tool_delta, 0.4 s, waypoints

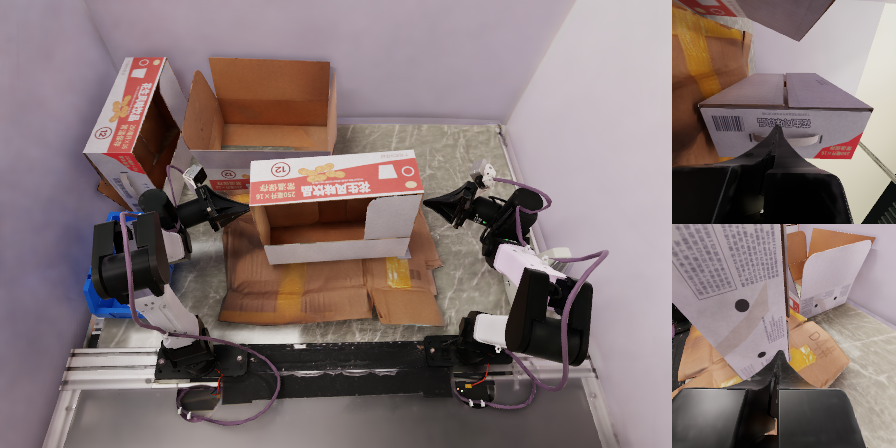R 241 737 496, -90 0 44, 43 6 90, 0. L -185 764 489, 89 -1 45, -2 -100 2, 0. Camera 943, 3 86 50, 100 -4 0

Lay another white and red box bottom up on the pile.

R491500502501500542500 L501500500500500501500
